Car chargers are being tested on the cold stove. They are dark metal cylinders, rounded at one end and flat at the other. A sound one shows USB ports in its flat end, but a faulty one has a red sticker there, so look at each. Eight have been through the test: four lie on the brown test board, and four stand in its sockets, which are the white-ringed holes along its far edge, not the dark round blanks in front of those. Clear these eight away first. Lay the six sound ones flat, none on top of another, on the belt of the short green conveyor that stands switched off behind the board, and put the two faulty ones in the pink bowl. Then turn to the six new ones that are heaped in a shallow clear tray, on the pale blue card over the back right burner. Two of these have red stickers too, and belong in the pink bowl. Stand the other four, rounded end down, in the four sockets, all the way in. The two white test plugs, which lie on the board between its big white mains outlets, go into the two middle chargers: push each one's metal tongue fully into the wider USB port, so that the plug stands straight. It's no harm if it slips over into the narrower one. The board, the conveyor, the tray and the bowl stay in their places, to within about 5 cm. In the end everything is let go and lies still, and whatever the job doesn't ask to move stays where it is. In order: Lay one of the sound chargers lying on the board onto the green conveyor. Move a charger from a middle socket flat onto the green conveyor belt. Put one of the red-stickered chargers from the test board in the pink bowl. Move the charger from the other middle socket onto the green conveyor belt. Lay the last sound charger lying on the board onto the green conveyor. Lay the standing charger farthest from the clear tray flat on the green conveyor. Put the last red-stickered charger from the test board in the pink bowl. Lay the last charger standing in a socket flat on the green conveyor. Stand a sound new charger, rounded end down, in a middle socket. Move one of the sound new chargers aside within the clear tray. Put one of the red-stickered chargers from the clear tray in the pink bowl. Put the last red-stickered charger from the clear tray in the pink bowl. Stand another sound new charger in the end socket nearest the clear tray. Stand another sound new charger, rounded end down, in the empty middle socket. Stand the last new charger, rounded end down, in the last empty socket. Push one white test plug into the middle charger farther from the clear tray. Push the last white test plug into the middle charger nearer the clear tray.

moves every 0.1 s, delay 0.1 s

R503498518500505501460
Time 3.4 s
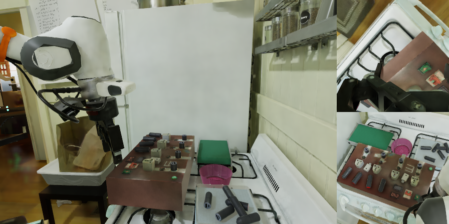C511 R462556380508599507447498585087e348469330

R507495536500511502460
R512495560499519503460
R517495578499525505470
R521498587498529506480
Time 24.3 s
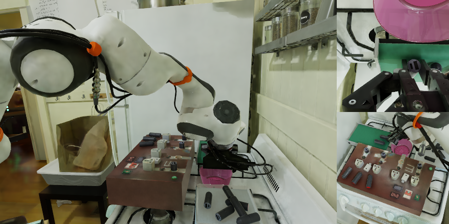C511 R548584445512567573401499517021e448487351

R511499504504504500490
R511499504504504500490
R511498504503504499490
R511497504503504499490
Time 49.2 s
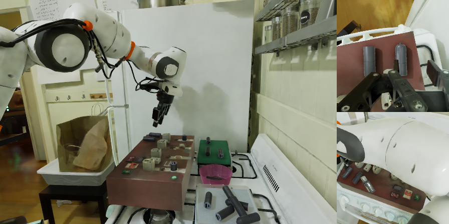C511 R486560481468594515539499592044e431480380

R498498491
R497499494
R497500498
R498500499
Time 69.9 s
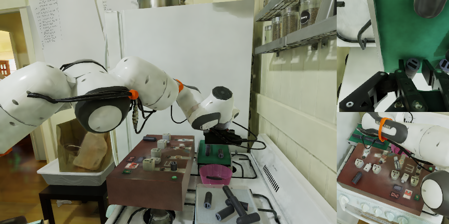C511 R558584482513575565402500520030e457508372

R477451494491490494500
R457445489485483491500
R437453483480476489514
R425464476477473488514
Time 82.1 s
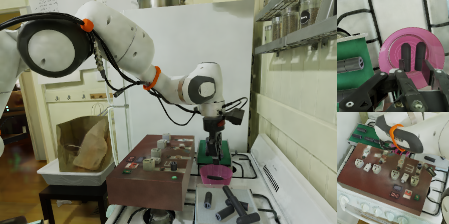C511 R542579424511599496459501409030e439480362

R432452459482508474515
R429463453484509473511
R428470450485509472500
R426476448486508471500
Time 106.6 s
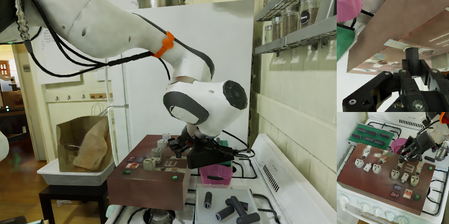C511 R507567420468563571408497462021e425468350

R500515500500500500517
R500514500500499499517
R500513500500499499517
R499512501500499500509
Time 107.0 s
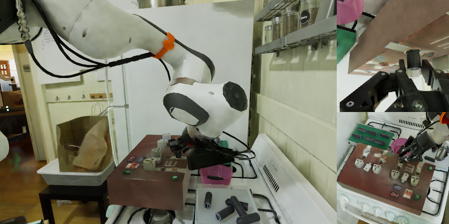C511 R508567420469563571407497463033e425468350

R500498498498498499500
R503484494497498499500
R519484475488499495500
R532489456480499492500
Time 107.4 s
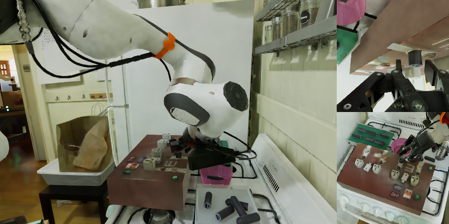C511 R510567419470564571407497463038e426468350

R540496443473500490500
R544502440469501489500
R545507442467501488506
R546510443467502488506
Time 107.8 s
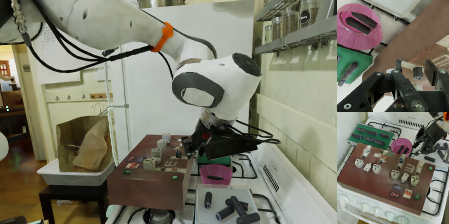C511 R521566403478582553407498464039e425468350

R547514444467502488505
R549517443468502488500
R547525447471502489500
R545530452475502490500
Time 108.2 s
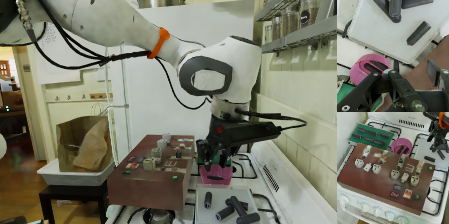C511 R533569386491597524406499466044e426469351

R532525468483502494500
R520517482490501497500
R512508491494501499500
R508502495495501499500
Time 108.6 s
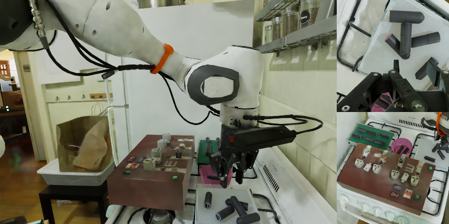C511 R541575377497600509406500467044e430471352

R506500495496501499500
R505501496496501499500
R504502497
R503503498
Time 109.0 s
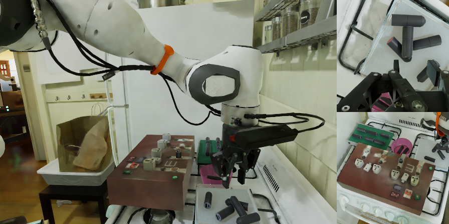C511 R542575376498600506405500467044e431472353

R502503499
R501502499
hold
hold
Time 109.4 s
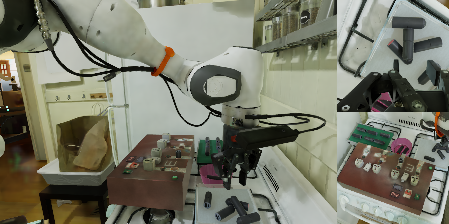C511 R543576376498600505405500468044e432472353

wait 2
R501513501499502500500
R501527502498503500500
R500534503498503500500
R498536502
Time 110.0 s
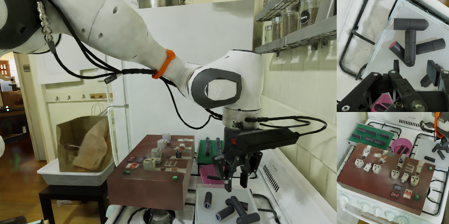C511 R544579376499600504405500470044e433473353

R496529501
R495521499
R495511498
R494505498
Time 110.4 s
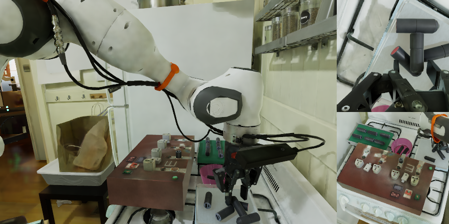C511 R544588377498600504404499471044e436476354

R494502498
R494501498
R493501499
R493501499
R494501499
R494499499
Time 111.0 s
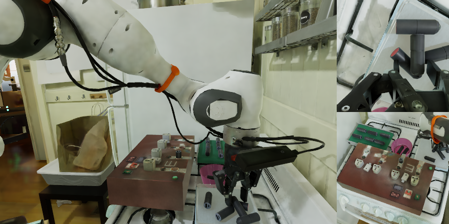C511 R544589377498600503404499471044e437476354

R494499499
R495499498
R496499498
R498499499
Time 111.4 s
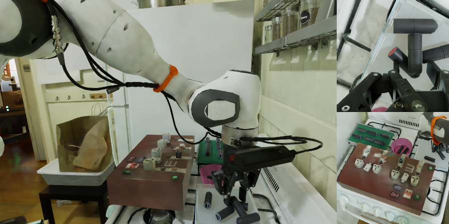C511 R543589376498600503404499471044e436476354

hold
hold
hold
hold
R501499501500500500460
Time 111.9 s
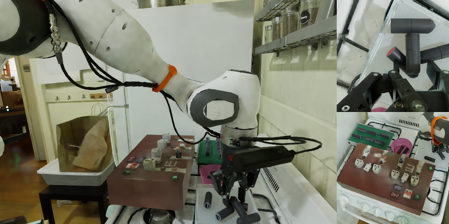C511 R543589376498600503404499471044e436475354

R501499501500500500460
R501499500500500500460
R500500500500500500469
R500497500500500500479
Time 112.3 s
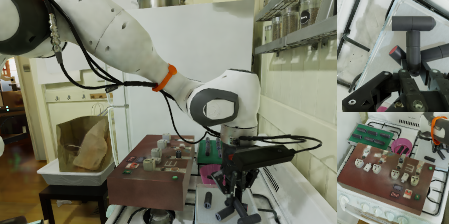C511 R543588376499600503404500471021e435475354

R500494500500500500480
R500487500500500500480
R499480500
R499472500
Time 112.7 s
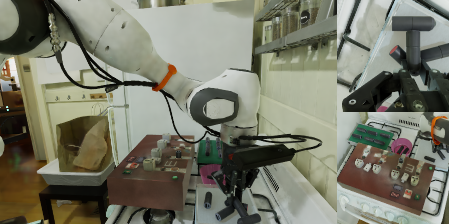C511 R543587376499600503404500471021e435475354

R499467500
R498473500
R499481500
R499489500
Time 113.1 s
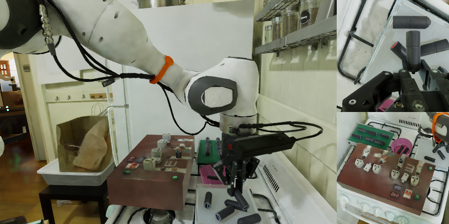C511 R543581376501600503404502471021e432473354

R500494501
R500496501
R500496501
R501496501
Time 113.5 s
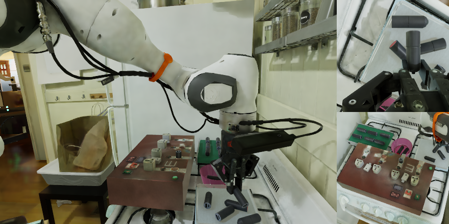C511 R542579376500600503404501471021e432472354

R502497501
R502499501
R502501501
R502502501
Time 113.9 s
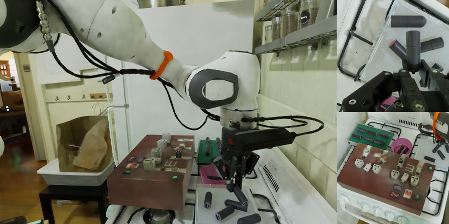C511 R542578376499600503404500471021e432472354

R502503501
R502503501
R501502501
R501501501
hold
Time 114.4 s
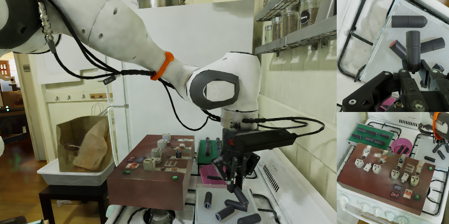C511 R543579376499600503404499471021e432473354

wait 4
R501499504501513502490
R503498506502526504490
R505499509502536506490
R507501510501540507490
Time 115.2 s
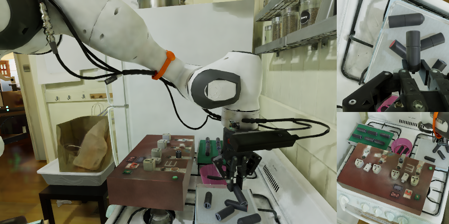C511 R543578377497600504401498485021e433473354

R508504510500542507490
R508505510499543508490
R508506509499543508490
R508505509499544508490
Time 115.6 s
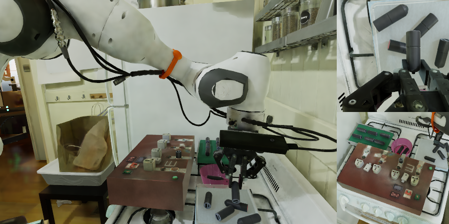C511 R544578380492599507404491528021e436476355

R509505508498544508490
R508504507497544509490
R508505507496543509490
R508505507496543510490
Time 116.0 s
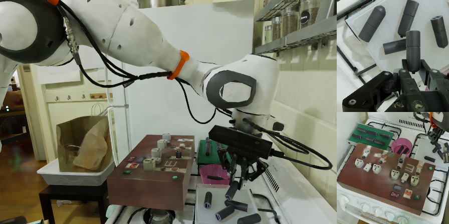C511 R546580382488599510427484567021e440480357

R508506507495543510490
R508506506495543510490
R508507506494543510490
R508507506494543511490
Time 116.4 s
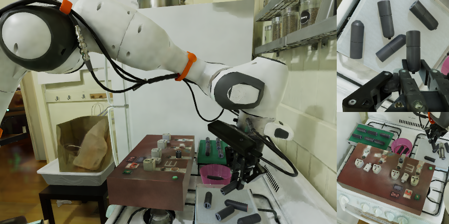C511 R547581385483598513465482592021e444484359

R507507506493543511490
R507508506493543511490
R507509505492543511490
R507510505491543512490
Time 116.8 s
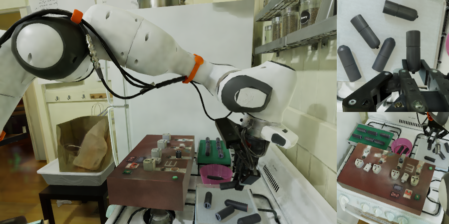C511 R549583387478596516510486598021e447488361

R506515504491540512490
R506519503491537511490
R505523501493526508490
R504525499496515505490
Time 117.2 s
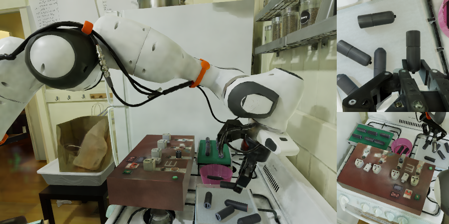C511 R550587388474595519548496587021e451493362

R503518498497507502490
R502510498498504501490
R503503498
R503499499
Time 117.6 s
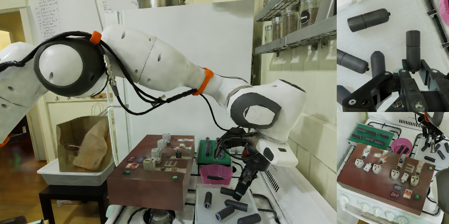C511 R550593388472594519556500583021e453497363

R503499498
R502500498
R501501498
hold
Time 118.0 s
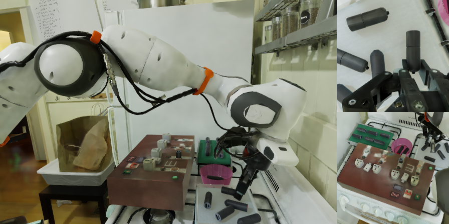C511 R550592388473594518557500582021e453497363

hold
hold
hold
hold
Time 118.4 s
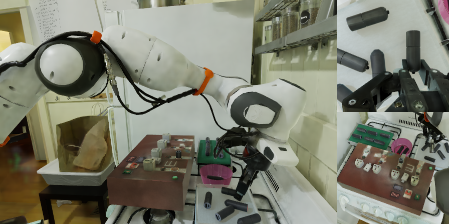C511 R550592388473595518557501582021e453497364

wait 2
R500499500500500500514
R500499500500500500510
R501499500500500500510
hold
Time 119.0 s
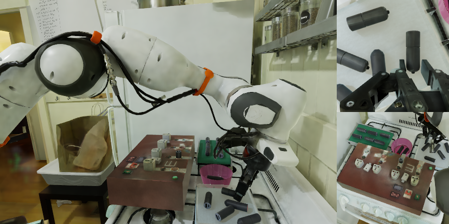C511 R550592388473595518557501582029e453497364

R500486499500499498500
R500472498499498497500
R499465485494495489500
R496461473490492482500
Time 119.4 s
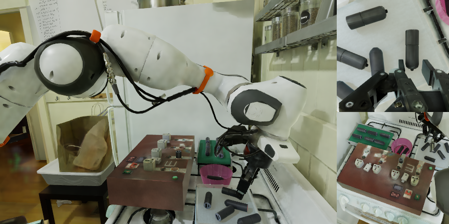C511 R552590388475595518557500582031e452495364

R491470462486489478507
R482480458485487478507
R476491468490489485505
R475498479494491492500
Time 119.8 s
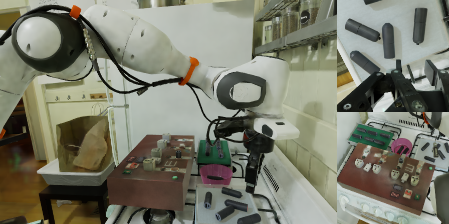C511 R556581379495600504552499585038e444485365

R478500488497493496500
R484500492498494498500
R487500494498494498500
R489499495498494498500
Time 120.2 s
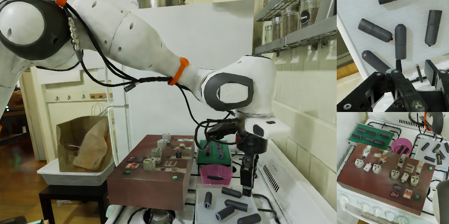C511 R553581377499600502550499587038e438480364

R489500496498496499500
R490501497
R493502498
R497503498
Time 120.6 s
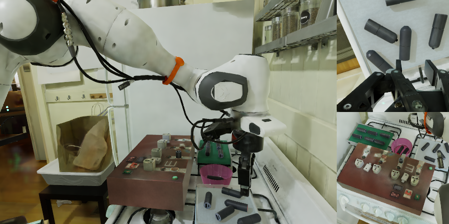C511 R550580376500600500546500589038e436477364

R500503499
R502502500
R503501500
R503500500
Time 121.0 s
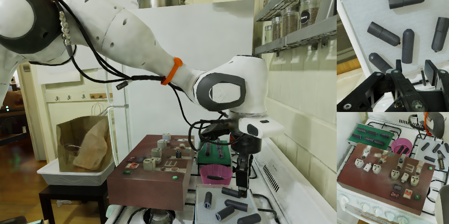C511 R549580375500600500546500589038e436477364

R503500500
R503500500
R503500500
R503500500
R503500500
R503500500
R503514499
R502528498500502500500
R501536498
R499539498
R497533500
R496525502
